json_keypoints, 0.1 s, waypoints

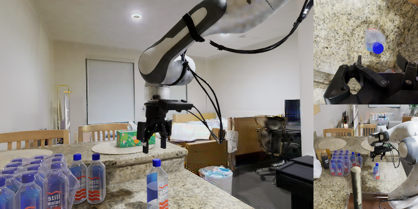R 478 -12 211, 6 0 -100, 0 100 0, 80. Camera 37 403 360, 72 -70 1, -70 -72 -2
{"arm": {"points": [471.2, -12.2, 330.8, 478.5, -61.9, 211.0, 478.0, 37.8, 211.0]}}

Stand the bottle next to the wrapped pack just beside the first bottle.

{"arm": {"points": [510.5, 12.8, 349.3, 541.4, -28.0, 228.1, 513.1, 76.0, 233.9]}}
